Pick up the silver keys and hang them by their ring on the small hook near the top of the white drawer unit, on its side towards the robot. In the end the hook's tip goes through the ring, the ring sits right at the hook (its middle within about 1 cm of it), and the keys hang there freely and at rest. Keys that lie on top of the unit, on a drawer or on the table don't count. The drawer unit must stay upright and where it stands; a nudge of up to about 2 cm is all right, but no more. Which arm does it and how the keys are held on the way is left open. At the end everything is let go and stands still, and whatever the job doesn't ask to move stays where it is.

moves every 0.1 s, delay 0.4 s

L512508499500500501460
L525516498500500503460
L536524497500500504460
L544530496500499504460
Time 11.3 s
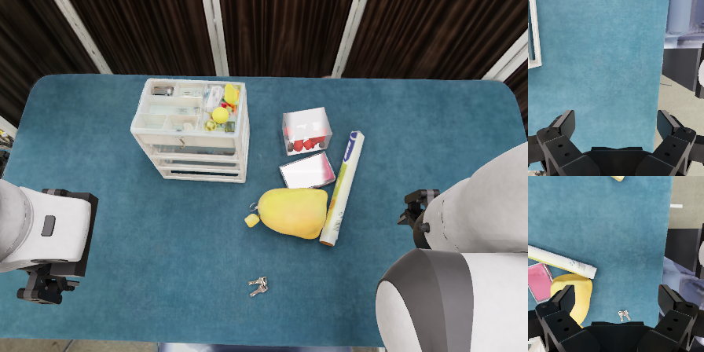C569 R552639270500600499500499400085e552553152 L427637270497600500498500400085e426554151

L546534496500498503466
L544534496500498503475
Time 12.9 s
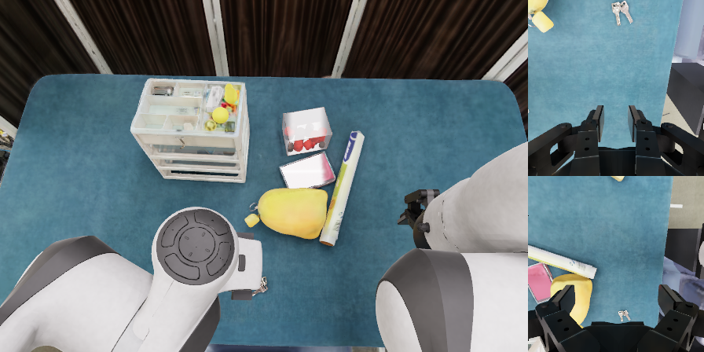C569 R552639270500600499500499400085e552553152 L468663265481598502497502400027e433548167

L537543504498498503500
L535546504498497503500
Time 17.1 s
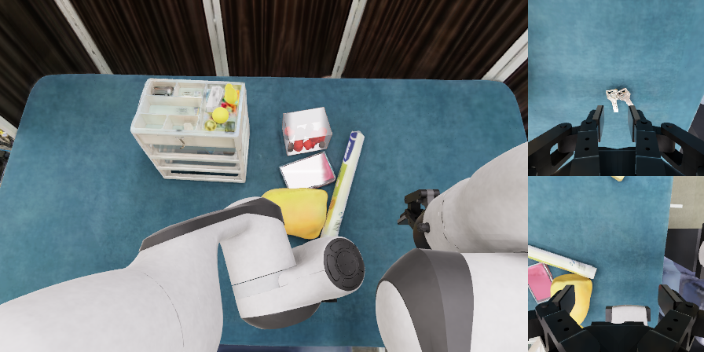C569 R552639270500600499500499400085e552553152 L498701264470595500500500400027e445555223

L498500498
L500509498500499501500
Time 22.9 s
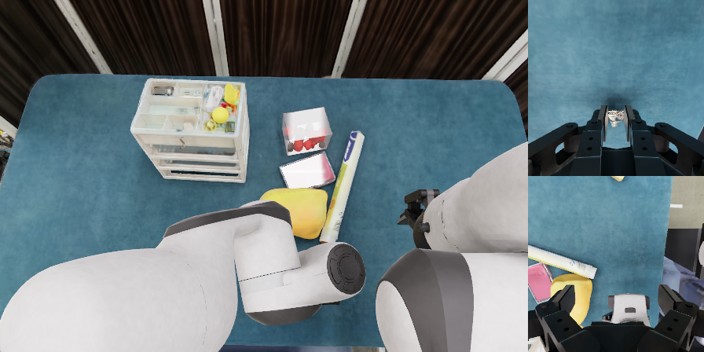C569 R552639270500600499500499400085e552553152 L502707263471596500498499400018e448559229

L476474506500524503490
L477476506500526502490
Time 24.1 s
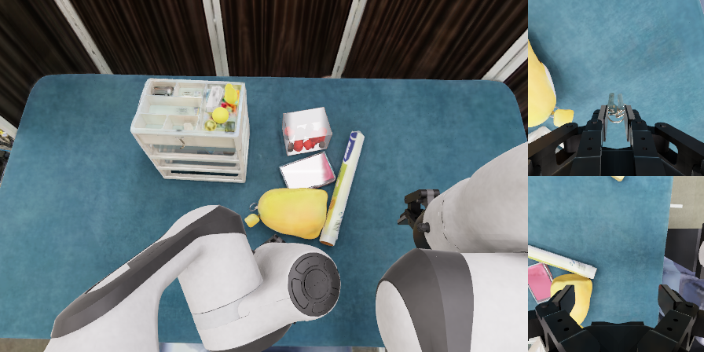C569 R552639270500600499500499400085e552553152 L489684271475595518439499421018e440547199

L474476519501523500490
L473475523501519500490
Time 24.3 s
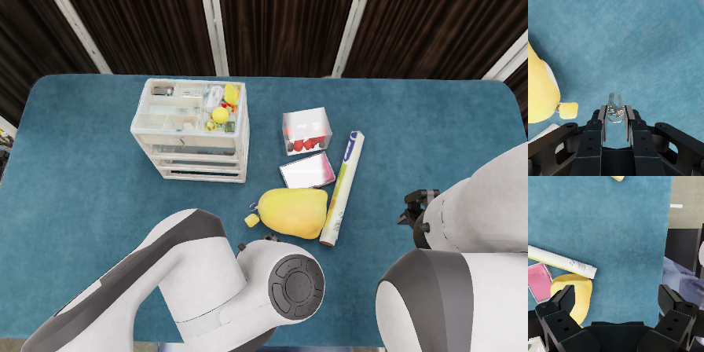C569 R552639270500600499500499400085e552553152 L486680274478595522429500429018e439546193

L472474526501516500490
L473475529501515500490
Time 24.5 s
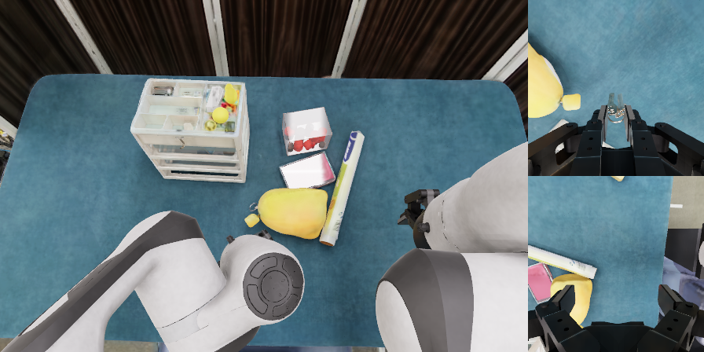C569 R552639270500600499500499400085e552553152 L482678277481595525421500439018e437546189

L475478531500514499490
L476479533500514499490
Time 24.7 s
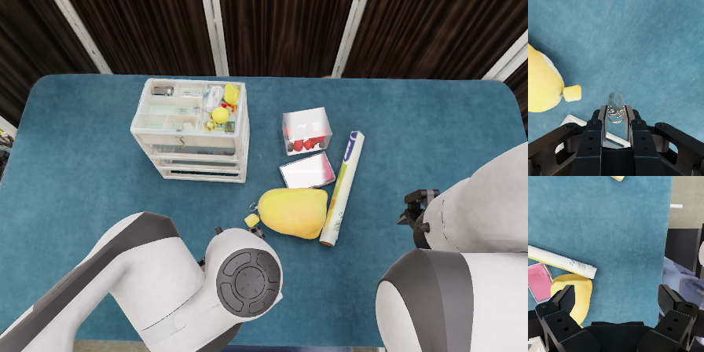C569 R552639270500600499500499400085e552553152 L478674280484595527414500448018e436546186

L479481537500515499490
L481482540500516500490
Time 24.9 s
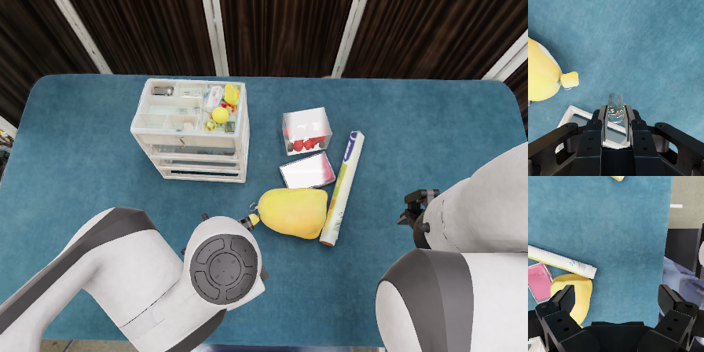C569 R552639270500600499500499400085e552553152 L474671283485595528412500453018e435545184

L483485540500516500490
L487490541499518499490
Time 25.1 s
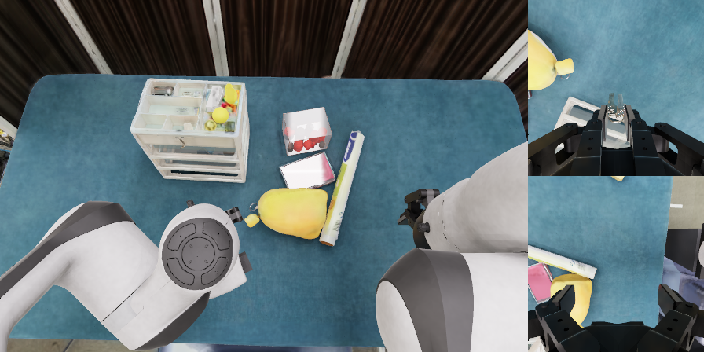C569 R552639270500600499500499400085e552553152 L468668289487595530408500460018e433545183

L491496540499519499490
L494501537498518499490
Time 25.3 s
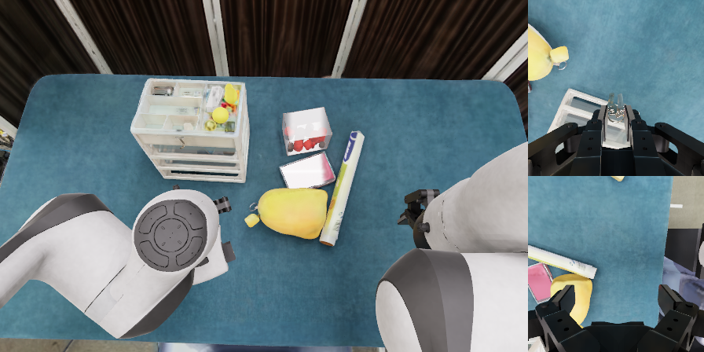C569 R552639270500600499500499400085e552553152 L464664294489594531406500466018e431545184

L498504529498514500490
L501505526499512500490
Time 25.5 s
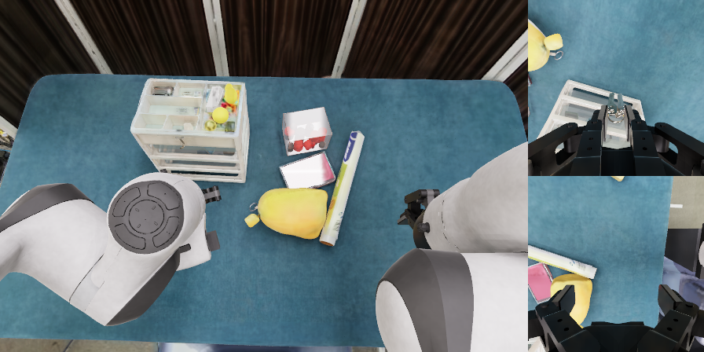C569 R552639270500600499500499400085e552553152 L460661299491594532404500473018e430545185

L503504524499511499490
L503503522499511499490
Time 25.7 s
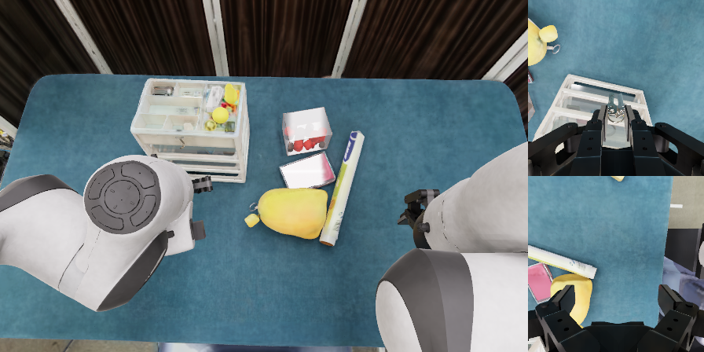C569 R552639270500600499500499400085e552553152 L457660304494594533402500482018e429545187

L502503521499509499490
L501503520500508500490
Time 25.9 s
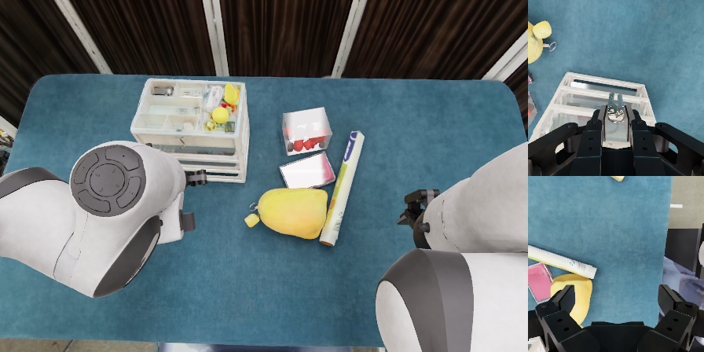C569 R552639270500600499500499400085e552553152 L456660307496594533401500488018e429545190

L502503519500508500490
L502503518500508500490
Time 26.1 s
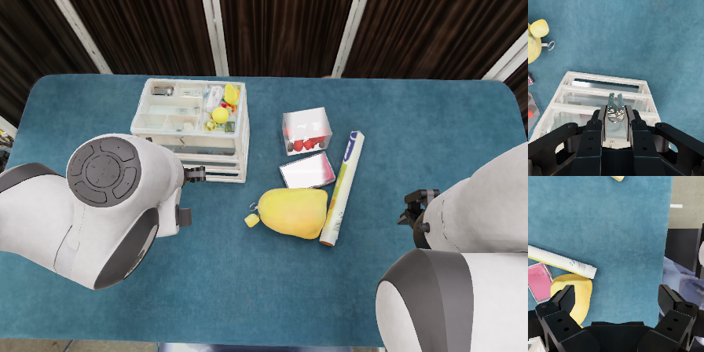C569 R552639270500600499500499400085e552553152 L456660309497595533400500493018e429545192

L502502518500508499490
L503502515500506499490
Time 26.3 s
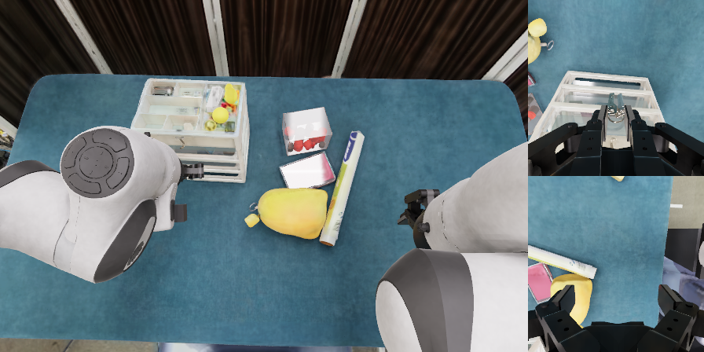C569 R552639270500600499500499400085e552553152 L455660311499595532400500496018e429545194

L504502513500504499490
L505502510
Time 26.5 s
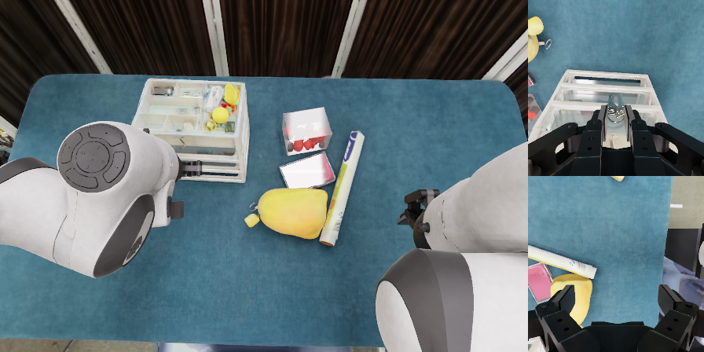C569 R552639270500600499500499400085e552553152 L454660313499595532400499499018e429545195

L505502509
L505502509
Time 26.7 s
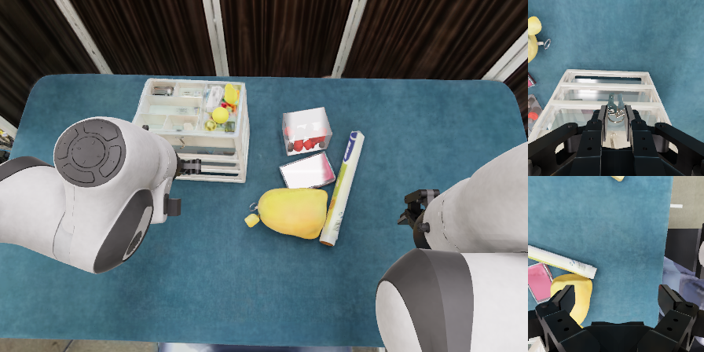C569 R552639270500600499500499400085e552553152 L454660314500595532400500502018e429545196

L505502509
L504502508
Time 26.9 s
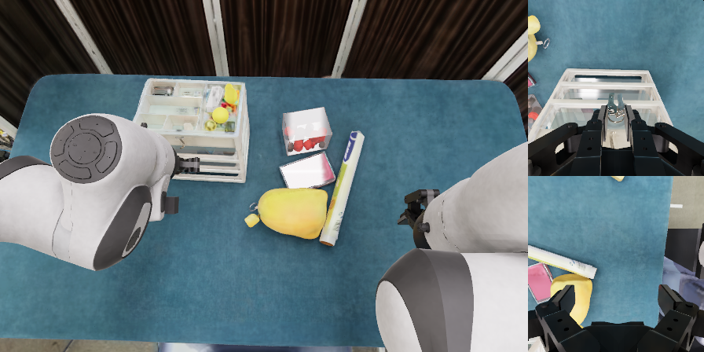C569 R552639270500600499500499400085e552553152 L454660314501595532400500503018e429545197

L503502506
L501501503
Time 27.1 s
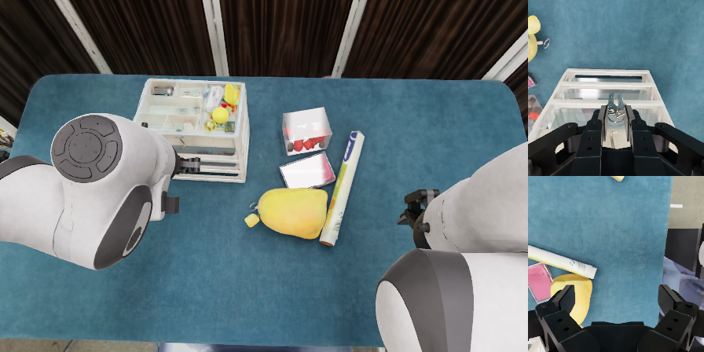C569 R552639270500600499500499400085e552553152 L454660315501595532400500504018e429545197

hold
hold
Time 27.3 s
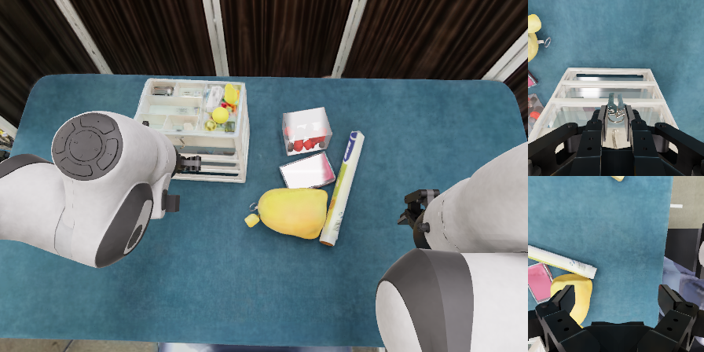C569 R552639270500600499500499400085e552553152 L455660316502595532400500505018e429546198

hold
L500499498
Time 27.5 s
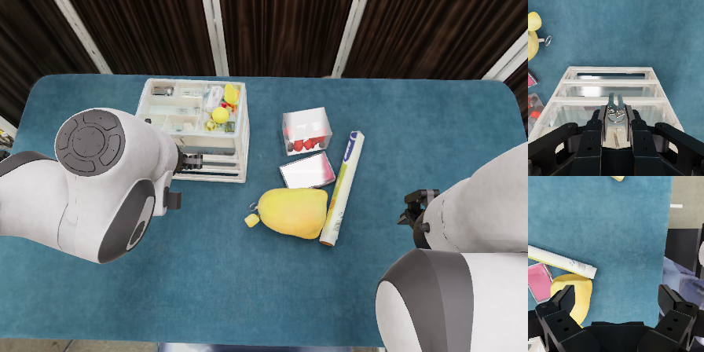C569 R552639270500600499500499400085e552553152 L455661317502595532400500505018e429546199

L500499498
L500499498
